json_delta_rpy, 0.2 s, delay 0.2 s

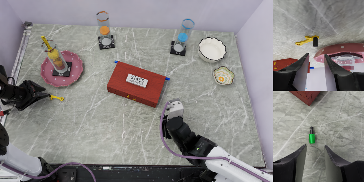R 221 -151 44, 72 22 -65, 30 -95 1, 33. L 336 382 50, 20 -29 -94, 81 58 -1, 29. Camera 11 12 851, 40 -4 -92, 1 -100 5

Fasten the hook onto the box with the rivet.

{"right": {"position": {"x": 1.3, "y": 0.5, "z": -8.3}, "rotation": {"roll": 0.0, "pitch": -0.1, "yaw": -0.3}, "grip": 0.36}, "left": {"position": {"x": 0.3, "y": -0.3, "z": -6.2}, "grip": 0.32}}
